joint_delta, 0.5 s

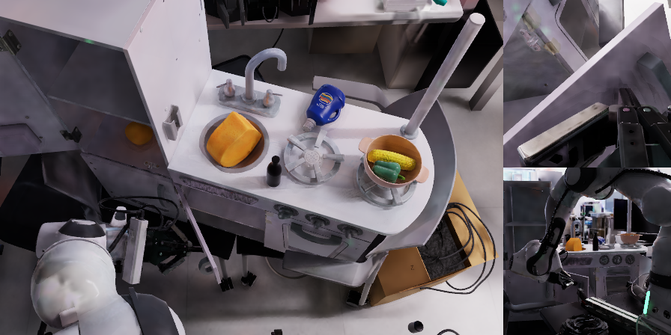R joints 21 62 10 -89 -65 95 4, 567 75 -136, 7 -90 -42, -88 14 -45, 0. Camera 267 -62 904, 45 1 -89, 1 -100 0

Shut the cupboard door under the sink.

R479438459354318596288500
